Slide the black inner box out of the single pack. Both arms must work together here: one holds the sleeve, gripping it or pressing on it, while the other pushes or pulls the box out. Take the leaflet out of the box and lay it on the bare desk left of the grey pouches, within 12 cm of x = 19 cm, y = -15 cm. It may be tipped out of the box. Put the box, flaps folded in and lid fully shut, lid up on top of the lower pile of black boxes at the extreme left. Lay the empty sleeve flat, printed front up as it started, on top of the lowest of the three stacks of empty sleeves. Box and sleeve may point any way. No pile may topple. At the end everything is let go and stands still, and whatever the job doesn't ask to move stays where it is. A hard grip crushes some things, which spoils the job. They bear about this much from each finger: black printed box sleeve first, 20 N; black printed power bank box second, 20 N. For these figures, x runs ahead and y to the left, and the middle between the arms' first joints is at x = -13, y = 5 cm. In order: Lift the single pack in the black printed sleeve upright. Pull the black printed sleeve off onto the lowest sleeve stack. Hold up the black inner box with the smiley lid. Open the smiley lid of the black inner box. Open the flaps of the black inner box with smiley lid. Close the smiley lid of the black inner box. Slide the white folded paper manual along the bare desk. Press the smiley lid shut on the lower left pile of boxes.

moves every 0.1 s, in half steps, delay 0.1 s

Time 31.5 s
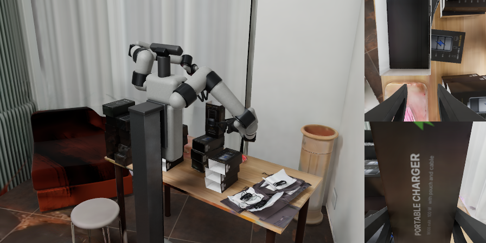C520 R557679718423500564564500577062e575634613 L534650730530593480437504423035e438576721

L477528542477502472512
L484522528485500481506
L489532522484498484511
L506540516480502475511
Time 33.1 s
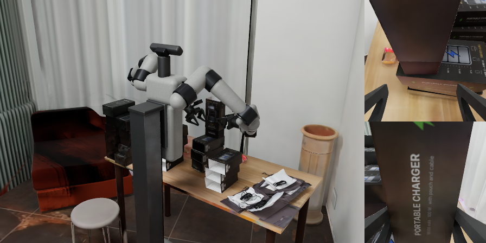C520 R557672718423500564564500577062e576630611 L534689735565554446436500423079e436612727

R500492500 L517508502495502491500
R500494500 L518500506497502490500
R501494502 L517496504498502491500
R501494502 L514498504499500493500
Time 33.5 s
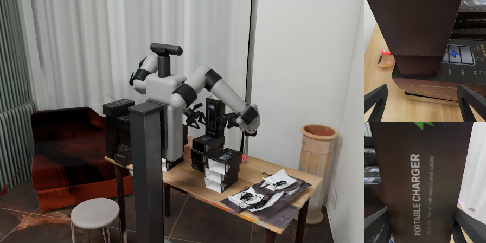C520 R557671718423500564564500577062e577629611 L535693734566549444436499423080e438618727

R500494500 L512496505499500493500
R500496500 L513494510499500493500
R500496500 L512496508499502493500
L512492505501502494500
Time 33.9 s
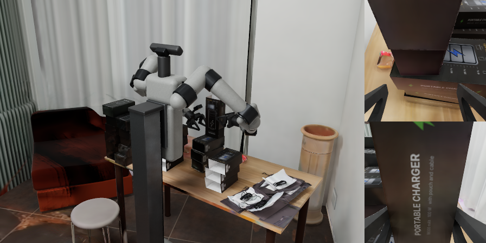C520 R557670718423500564564500577062e577629610 L536695734568546443436498423080e439621726

L512490505
L512486508
L510486510
L509486511
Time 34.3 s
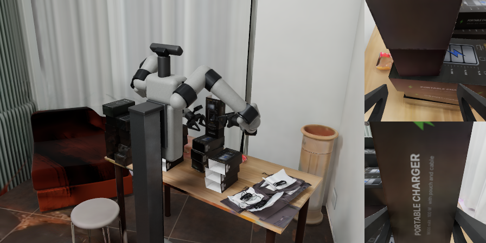C520 R557670718423500564564500577062e577628610 L536696733568546442436498424080e440622726

L508486509
L508488506
L504494502
L504494502
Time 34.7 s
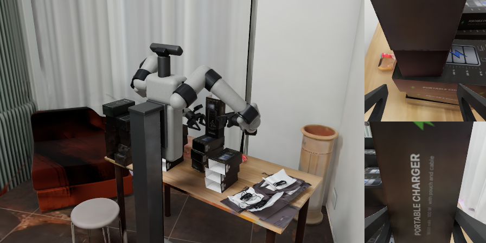C520 R557670718424500564564500576062e577628610 L537695734568545442436499423080e440622726

hold
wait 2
L511506491
L523512481
L519510485
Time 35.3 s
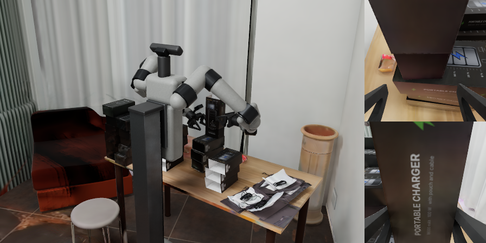C520 R557670718424500564564500576062e577628610 L538695733568545442435500424080e440622726

L515512487498498501495
L514516489498496501495
L514518489
L510514490
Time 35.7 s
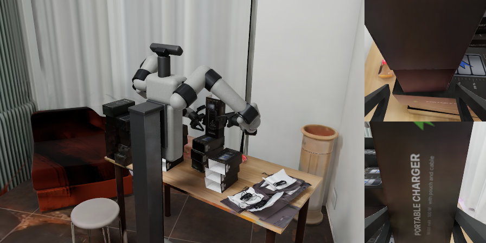C520 R557670718424500564564500576062e577628610 L542695731568544442435501424075e442624726

L506512492
L505516493
L507516489
L508516488
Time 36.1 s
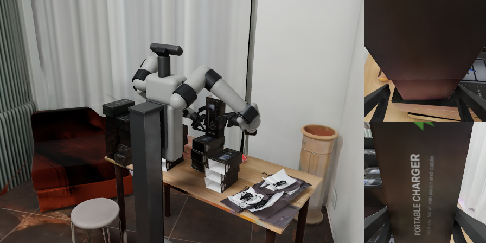C520 R557670718424500564564500576062e577628610 L544696730569544442435501424075e444625726

L508516488
L505516491
L498514494500498503495
L496514498500498503495
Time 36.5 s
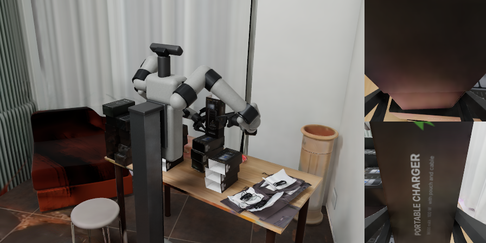C520 R557670718424500564564500576062e577628610 L546697728569543442435501424074e445626726

L496512498500498503495
L496510498500498503495
L496508498
L496506498
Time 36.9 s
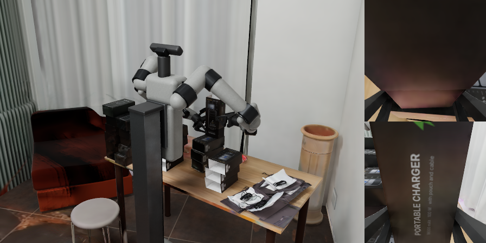C520 R557670718424500564564500576062e577628610 L546697728568544442435501424065e445626726

L499504498
hold
hold
L498502501500500500495
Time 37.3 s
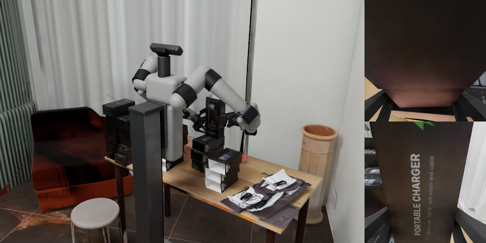C520 R557670718424500564564500576062e577628610 L546698728568544442435500424064e445626726

L498500501500500500495
hold
hold
hold
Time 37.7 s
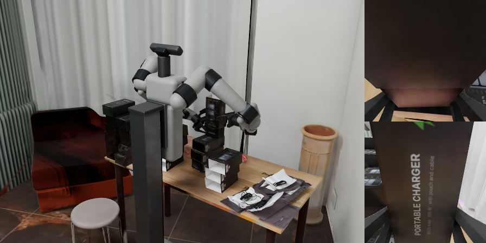C520 R557670718424500564564500576062e577628610 L546698728568544442435500424059e445626726

hold
L502500499500500500495
L502498499500500500495
L501500502500500500495
L500500503500500500495
L500500500500500500495
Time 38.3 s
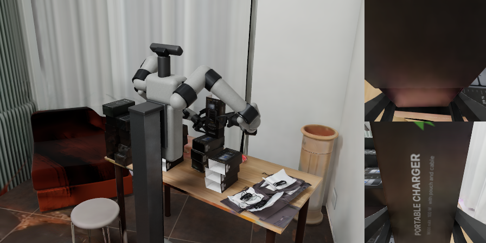C520 R557670718424500565565500576062e577628610 L546698727568544442435500424057e445626726

L500500500500500500507
L500498500
hold
hold
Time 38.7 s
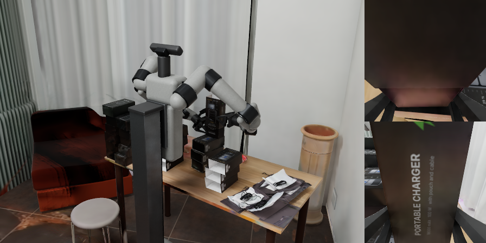C520 R557670718424500565565500576062e577628610 L546698727568544442435500424057e445626726

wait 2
R500472500
R500442500
R504420502
R504416502
R506424501
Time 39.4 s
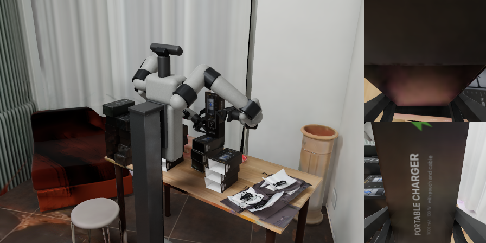C520 R557659718423500564564501577062e579621608 L546698727568544442435500424057e445626726

R506428501
R506434501
R506444501
R506456501
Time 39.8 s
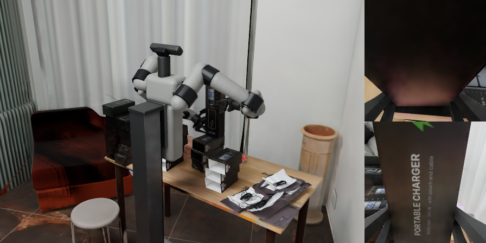C520 R557645718423500564564500577062e580613605 L546698727568544442435500424057e445626726

R504476502
R504478502
R503476500
R503474500
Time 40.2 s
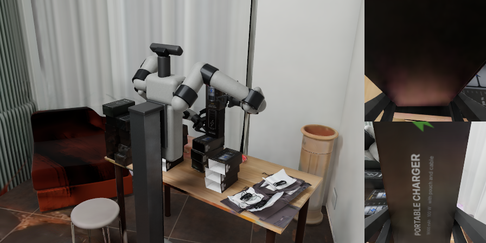C520 R557640718423500564564501577062e580609604 L546698727568544442435500424057e445626726

R504480502
R504484502
R504486502
R504486502
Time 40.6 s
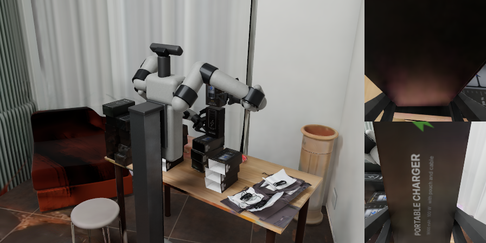C520 R557636718423500564564500577062e580607603 L546698727568544442435500424057e445626726

R504486502
R503486500
R503490500
R504494502
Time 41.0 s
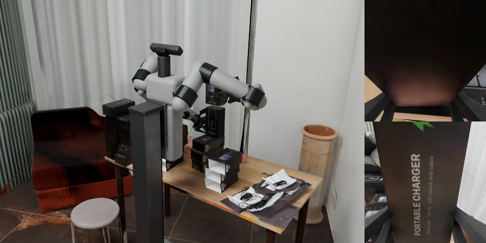C520 R557634718423500564564501577062e580606602 L546698727568544442435500424057e445626726

R503498503
R503498503
R503498503
R503496503
R504496502
R501498502
hold
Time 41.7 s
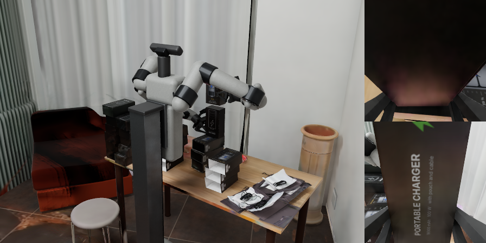C520 R557633718423500564564501577062e580605602 L546698727568544442435500424057e445626726

hold
hold
R519500476492500506500 L500500500500500500514
R539498453485500513500 L501500502500500500508
R550500438480500514500
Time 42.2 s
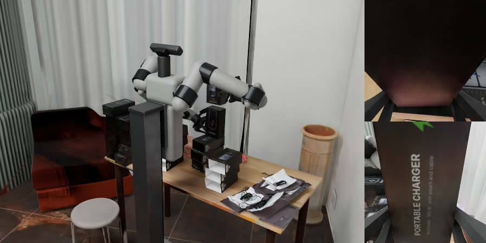C520 R560633716424500565565505576062e580604601 L546698727568544442435500424064e445626726

R533500458486500509500
R524504457485498510500 L498502501501500502511
R524510444478496518500 L498502501500500500512
R531512443480500516500 L500502500500500500507
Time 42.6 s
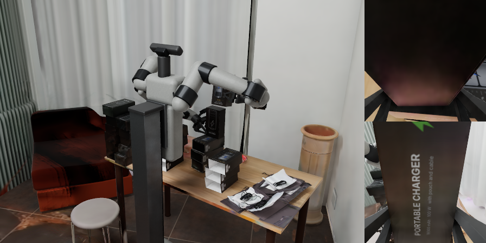C520 R567633706424500565563520575062e579598595 L546698727568544442435500424072e445626726

R522520445480500516500 L481484515503500503500
R514526445478498518500 L463464530
R512530446477498516500 L453456541504498505500
R512530446477500516500 L466444528510498510495
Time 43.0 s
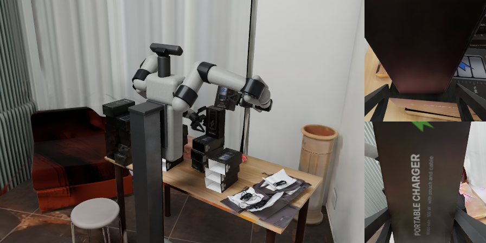C520 R571636696423501564559538571062e577594590 L541695731568546443436500423076e442622726

R510534446478500518500 L478432508516500516495
R508534447478500518500 L488424507518500516495
R505538447477500519500 L493420514520498515495
R504540442477500519500 L489424512520496518495
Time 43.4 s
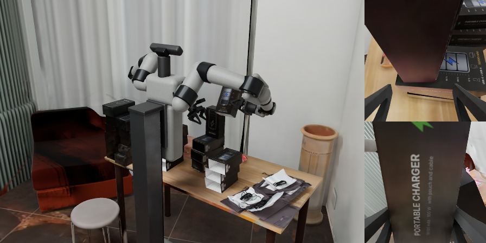C520 R572642686423502563554554564062e575591586 L537683733561559448435501424069e436607727

R502538446478500518500 L489434506517498517495
R502540446477500519500 L494430505518498516495
R498542444477500522500 L491428502520498518495
R499538449480500519500 L494436499517500514495
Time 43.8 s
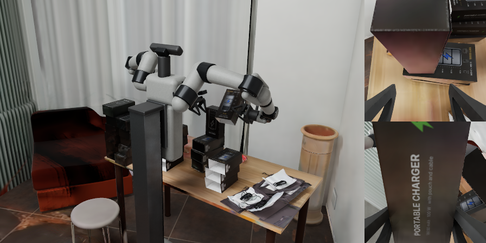C520 R573649676422502563546570555062e574590584 L534670734553573458436502423060e433593725

R498542447480500519500 L497438500518500516495
R498544444475500520500 L496442493519498520495
R498540450478500518500 L498450488516500516495
R497542449478498518500 L508452488517502514495
